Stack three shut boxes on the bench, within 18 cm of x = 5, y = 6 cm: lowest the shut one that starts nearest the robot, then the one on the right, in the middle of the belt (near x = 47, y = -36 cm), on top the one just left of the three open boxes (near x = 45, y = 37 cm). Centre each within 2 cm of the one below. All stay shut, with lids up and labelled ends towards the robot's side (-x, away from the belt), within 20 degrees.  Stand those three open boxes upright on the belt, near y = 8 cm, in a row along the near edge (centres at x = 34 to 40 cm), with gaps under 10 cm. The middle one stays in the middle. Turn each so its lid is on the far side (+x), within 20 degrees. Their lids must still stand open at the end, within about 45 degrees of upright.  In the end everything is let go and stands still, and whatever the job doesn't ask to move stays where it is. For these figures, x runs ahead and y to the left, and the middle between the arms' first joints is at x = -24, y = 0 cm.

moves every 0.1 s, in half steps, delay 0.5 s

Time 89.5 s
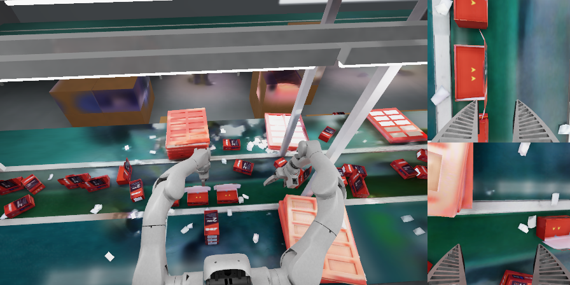C547 R592786425478597506402478500118e609676345 L478783442493598516495483598074e462665353

L496486506
hold
hold
hold
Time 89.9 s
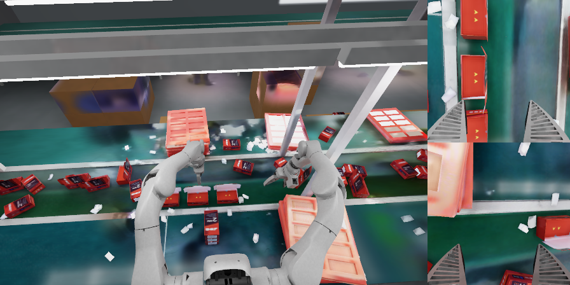C547 R592786425478597506402478500118e609676345 L472768442498599511494489599098e457656350

hold
hold
hold
hold
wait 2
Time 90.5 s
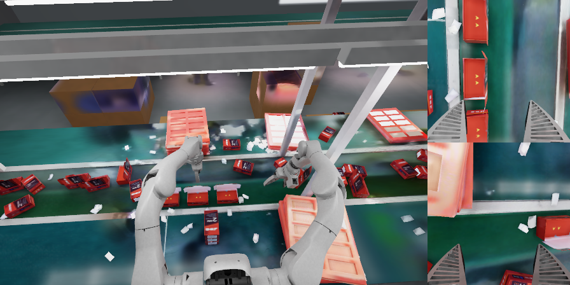C547 R592786425478597506402478500118e609676345 L471767442498599511495489599098e457655350

hold
hold
hold
hold
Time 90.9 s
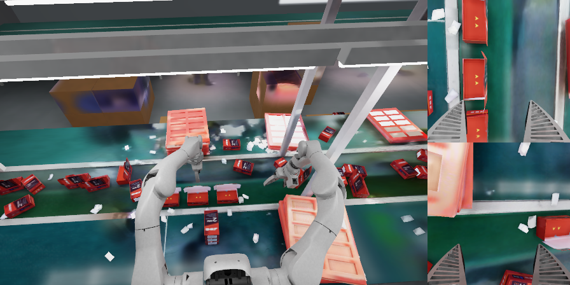C547 R592786425478597506402478500118e609676345 L471767442498599511495489599098e457655350

hold
